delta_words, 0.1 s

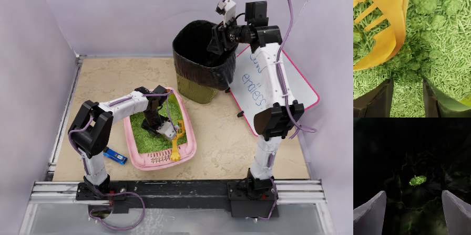R 146 600 658, -65 48 59, 67 1 74, 59. L -105 898 430, 18 97 -15, -56 -2 -83, 35. Camera 946, 0 88 48, 100 0 0

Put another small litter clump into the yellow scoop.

R right 0 open 1 L down 16 away 1 tipaway 0 open 1
